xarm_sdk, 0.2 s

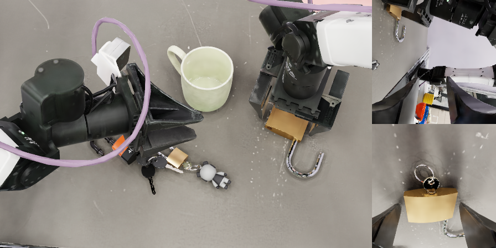R 295 -146 19, 22 -10 -97, -33 -94 2, 85. L 202 19 151, 41 -88 -22, 10 -20 97, 41. Camera -114 -10 728, 48 5 -88, 8 -100 -1
right.set_servo_cartesian([295.4, -146.5, 19.4, 178.9, -13.9, -19.2])
right.set_gripper_position(790)
left.set_servo_cartesian([202.0, 18.8, 151.1, 102.9, 0.3, 25.1])
left.set_gripper_position(379)

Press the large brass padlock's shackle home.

right.set_servo_cartesian([295.9, -145.3, 20.6, 179.5, -13.8, -20.0])
right.set_gripper_position(794)
left.set_gripper_position(376)
